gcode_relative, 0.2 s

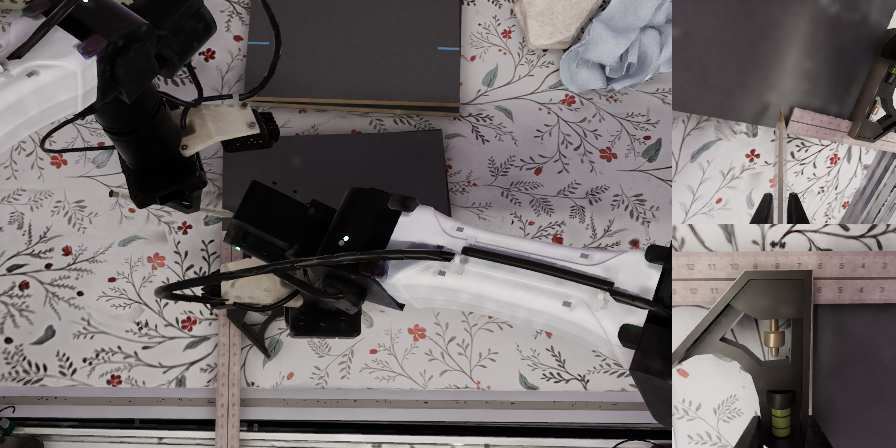R 173 38 40, 1 22 -98, 100 4 2, 26. L 263 158 87, -24 -19 -95, -90 -33 29, 7. Camera -7 -1 875, 30 1 -95, 1 -100 -1

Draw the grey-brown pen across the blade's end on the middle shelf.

T1 G91 G1 X1.6 Y-0.8 Z-1.2 A0.0 B0.0 C0.0 S0.0
T2 G91 G1 X-3.1 Y0.4 Z-2.2 A0.0 B0.0 C0.0 S0.0
